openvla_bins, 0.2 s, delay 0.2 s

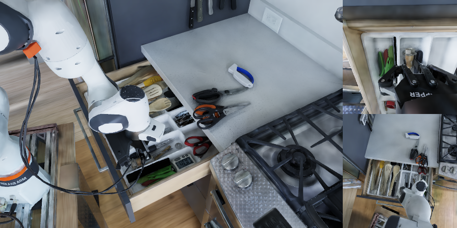R -110 163 1063, 0 65 76, -48 -66 57, 35. Camera 798, 0 -66 -75

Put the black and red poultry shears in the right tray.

140 105 118 127 130 128 149
